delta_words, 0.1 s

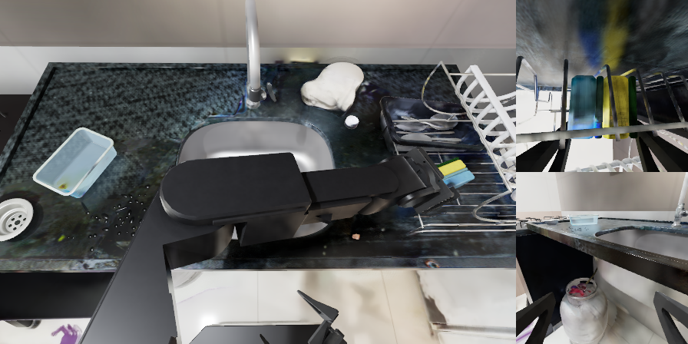R 56 561 -8, -71 -1 70, 70 0 71, 99. L 360 481 237, 77 56 30, -37 0 93, 63. Camera 553, 1 89 46, 100 -1 0

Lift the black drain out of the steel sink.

R right 0 tipaway 0 L left 3 up 6 tipaway 0 open 1
